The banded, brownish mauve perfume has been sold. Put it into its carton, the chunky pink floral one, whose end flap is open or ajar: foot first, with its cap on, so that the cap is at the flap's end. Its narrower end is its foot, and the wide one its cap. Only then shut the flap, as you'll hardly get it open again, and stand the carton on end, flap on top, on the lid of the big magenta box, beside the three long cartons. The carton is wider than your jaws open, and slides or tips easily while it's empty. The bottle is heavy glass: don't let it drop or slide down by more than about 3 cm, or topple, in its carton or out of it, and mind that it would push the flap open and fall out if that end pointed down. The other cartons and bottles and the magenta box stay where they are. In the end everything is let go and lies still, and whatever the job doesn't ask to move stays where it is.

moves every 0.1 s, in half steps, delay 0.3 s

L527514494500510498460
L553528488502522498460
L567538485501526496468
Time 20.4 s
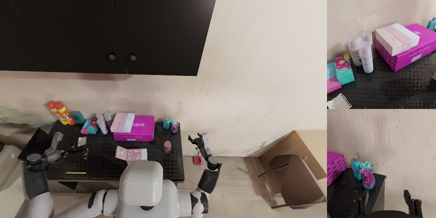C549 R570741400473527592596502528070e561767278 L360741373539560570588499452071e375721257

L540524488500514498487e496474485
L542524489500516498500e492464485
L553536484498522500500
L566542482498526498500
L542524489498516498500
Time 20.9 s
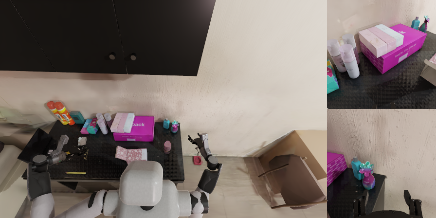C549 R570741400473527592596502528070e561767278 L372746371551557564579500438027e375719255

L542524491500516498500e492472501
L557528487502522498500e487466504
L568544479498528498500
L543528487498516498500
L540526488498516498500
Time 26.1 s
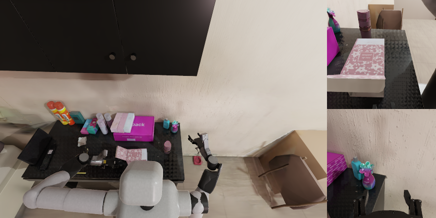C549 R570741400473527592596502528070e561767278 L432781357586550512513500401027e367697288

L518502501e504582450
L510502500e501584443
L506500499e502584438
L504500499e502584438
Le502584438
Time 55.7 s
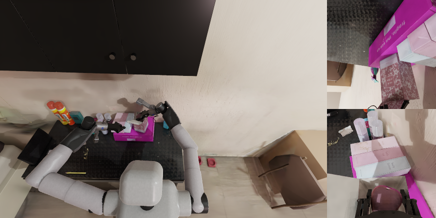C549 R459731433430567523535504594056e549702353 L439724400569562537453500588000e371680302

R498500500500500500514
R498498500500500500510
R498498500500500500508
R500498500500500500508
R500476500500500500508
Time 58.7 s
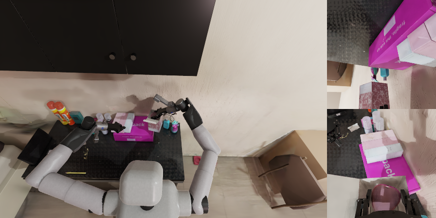C549 R491711423429567522534505594057e579694346 L439724400569562537453500588000e371680302

R504498503500502500513
R502498500500500500513
R500498500500500500513
R502500502500500500513
R500500500500500500513
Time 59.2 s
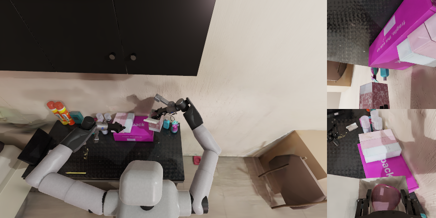C549 R491711423430567522534505594057e579694346 L439724400569562537453500588000e371680302

R500500500500500500513
R500500500500500500513
R474512508500500500513
R447524516500500500513
R431532515500498500513
R431532515500498500513
R433534515500500500513
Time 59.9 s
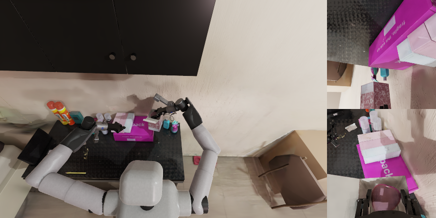C549 R487713426430567523535504594057e576694348 L439724400569562537453500588000e371680302

R431534515498500500513
R431534515498498500513
R437530514500498500513
R458522507500500500513
R468522507500500500513
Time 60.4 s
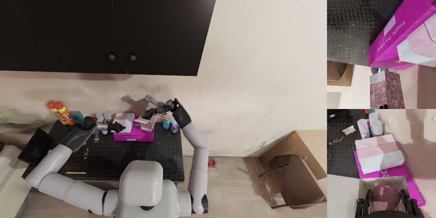C549 R471720430430567523534504594057e563696352 L439724400569562537453500588000e371680302

R472522508500500500513
R475520504498500500513
R479520503498500500513
R483520503500500500513
R486518502500498500513
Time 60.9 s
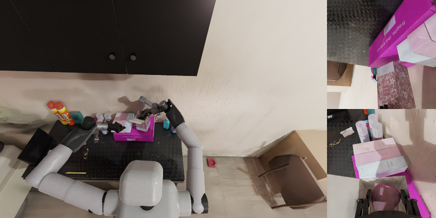C549 R463725432430567523535504594057e555697353 L439724400569562537453500588000e371680302

R492512501500498500513
R494512501500500500513
R492512501500500500513
R490514500500500500513
R490512500500500500513
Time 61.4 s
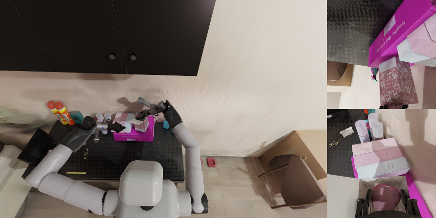C549 R460728433430567523535504594057e551698353 L439724400569562537453500588000e371680302

R492512501500500500513
R494508499500498500496
R496504497
hold
hold
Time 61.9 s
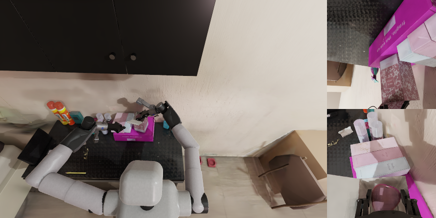C549 R459730434430567523535504594057e550699353 L439724400569562537453500588000e371680302

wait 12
R500496502
R500492502
R502488502
R504486503
R504492503
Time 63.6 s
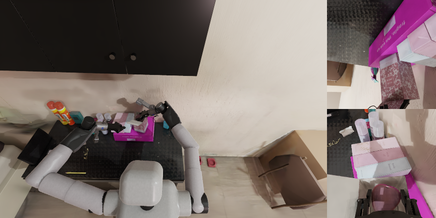C549 R458730433430567522534504594056e550699353 L439724400569562537453500588000e371680302

R504496503
R502500502500502500507
R502500502500502500507
R504500503498502500505
R506504503
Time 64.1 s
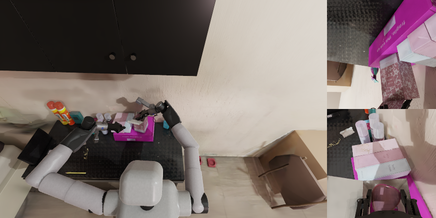C549 R458728433429567523534504594058e549698353 L439724400569562537453500588000e371680302

R502504502
R500504500
hold
hold
hold
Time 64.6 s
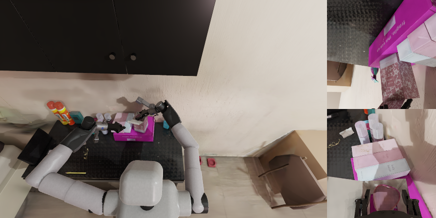C549 R458728433430567523534504594062e550697353 L439724400569562537453500588000e372680302

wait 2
R506476499500500500508
R510452500500500500508
R529448497502500500506 L524512512
R548462492 L549524524
R557472487 L563530526
R559472483 L552510529
R566472482 L541490533
R557476487 L530482529
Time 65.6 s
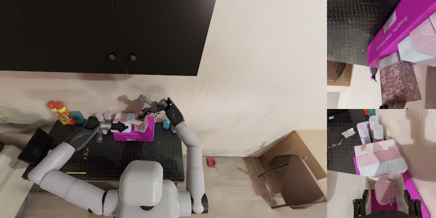C549 R466720431430568523535505594070e557695353 L446728404569562538452500588000e374678307

R557476487 L518468527
R562472482 L511450532
R557474487 L509448532
R557474485 L511458544
R562472480 L515466557
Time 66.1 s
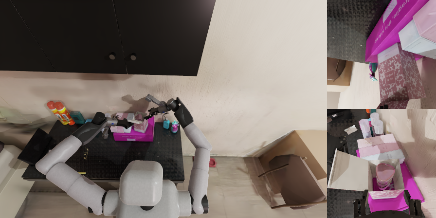C549 R480715427430568522534505594070e570694350 L453722411569562537453500588000e379674316

R557474487 L516474553
R529484495 L517494557
R509492497 L518508566
R502496498 L517514556
R502496500 L521520546
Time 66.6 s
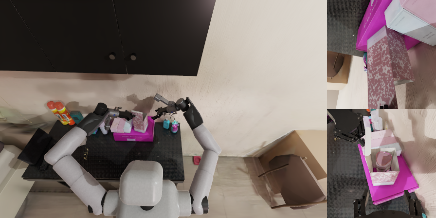C549 R492710423430568523535504594070e579693346 L456715424569562538453500588000e388671325

R500496500 L522522540
Re507486495 L523524532
Re507484495 L518518525
R506500503 L516518517
L513516510
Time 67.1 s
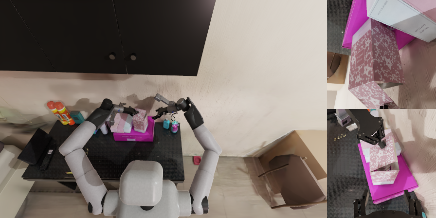C549 R492709423429567522534505594070e580692346 L460720435569562538452499588000e397672335

L509514508
L509510508
L507510505
L507510505
L507508505
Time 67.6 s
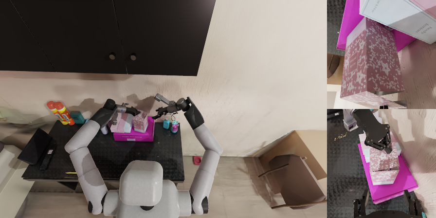C549 R493710423430568523535504594070e581691345 L463724438569562537453500588000e400675338

L509508506
Re505488497 L508506503
Re505488497 L504502501
R504500503
hold
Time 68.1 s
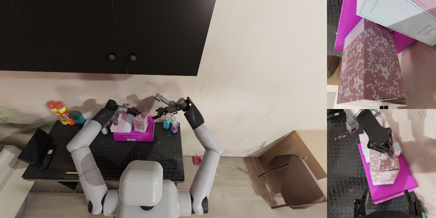C549 R492709423429567522534505594070e581691345 L464726439569562537453500588000e401676339

hold
hold
hold
hold
hold
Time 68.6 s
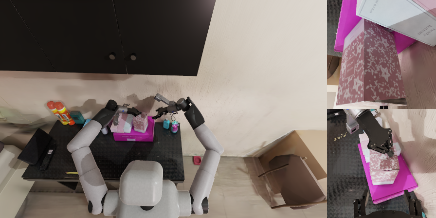C549 R493710423430568523534504594070e581689345 L464726439569562537453500588000e401676339

L500504500
L500508500
L500512500
L500510500
L498510500
L498512498
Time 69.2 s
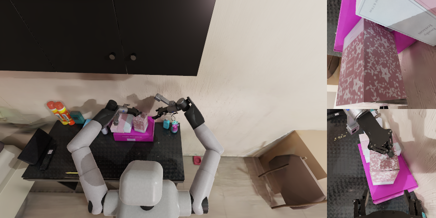C549 R493709423430568523534504594070e581689345 L464727439569562538453499588000e401676339

L498516498
L498512498
L498512500
L498516500
L500500500500500500500
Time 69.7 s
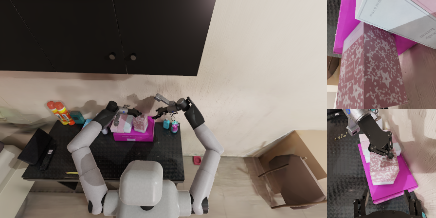C549 R493709423430568523534504594070e581689345 L464729439569561538453499588000e401677339

hold
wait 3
L490474498500500500540
L482446497500500500540
L456446495502498500540
L437462488502498500540
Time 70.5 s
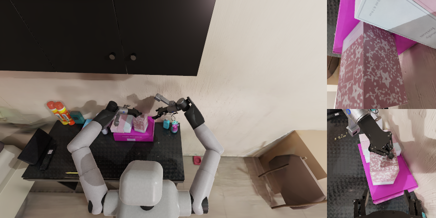C549 R493709423430568523534504594070e581689345 L464728438570561537453500588009e400676339

L436478485500498500529
L439478486500500500516
L438478484
L437480488
L461488494
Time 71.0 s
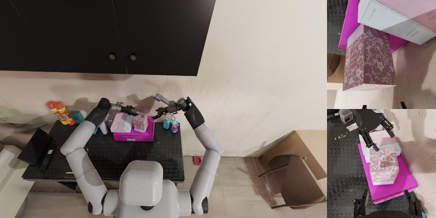C549 R493709423430568523534504594070e581689345 L452718435570561537454500589070e396673334

L468490495
L469490493
L464490494
L472492495
L476494496
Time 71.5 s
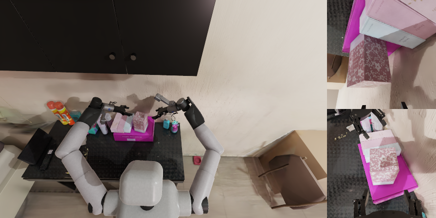C549 R493709423430568523534504594070e581689345 L442714432570561537454499589070e392672331

L482496499
L484496499
L484496497
L484496497
L486498498
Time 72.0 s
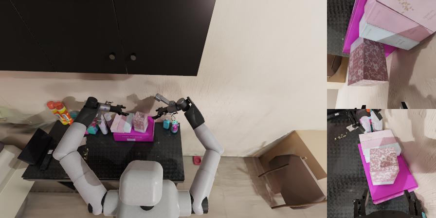C549 R493709423430568523534504594070e581689345 L438713431570561537453499588070e391672329

L488498500
L490500500
L494500501
L496502501
L496502501
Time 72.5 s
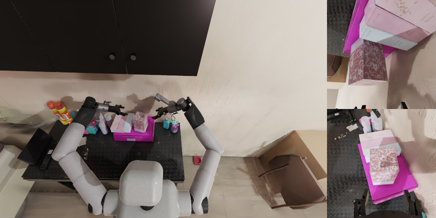C549 R493709423430568523534504594070e581689345 L435712430570561537453499588070e390672329

L496502499
hold
hold
hold
hold
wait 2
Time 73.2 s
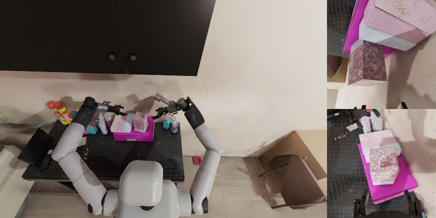C549 R493709423430568523534504594070e581689345 L435712430570561538453499588070e390672329

hold
hold
hold
hold
hold
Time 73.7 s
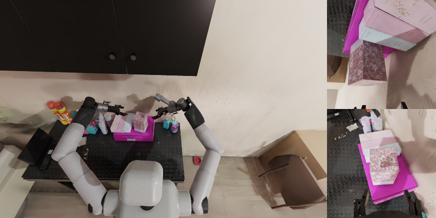C549 R493709423430568523534504594070e581689345 L435712430570561538453499588070e390672329

hold
hold
hold
hold
hold
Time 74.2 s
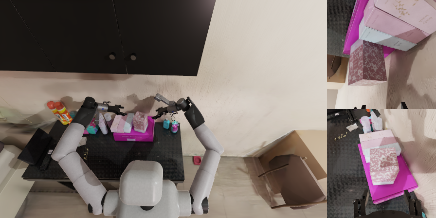C549 R493709423430568523534504594070e581689345 L435712430570561538453499588070e390672329

done
